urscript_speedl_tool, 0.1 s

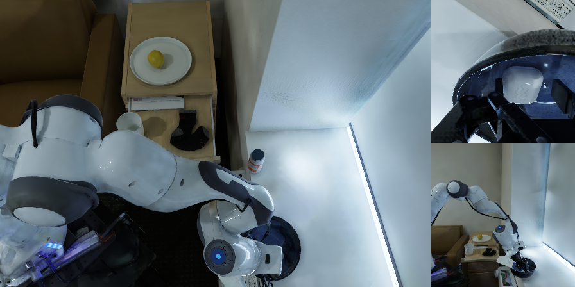R 164 983 124, 44 89 11, -55 17 82, 59. Camera 1052, 1 89 45, 100 -1 0

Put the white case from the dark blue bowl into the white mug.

speedl(in_tool([0.002, -0.001, -0.003, 0.00, 0.00, 0.00]), a=5)
rq_move(87)
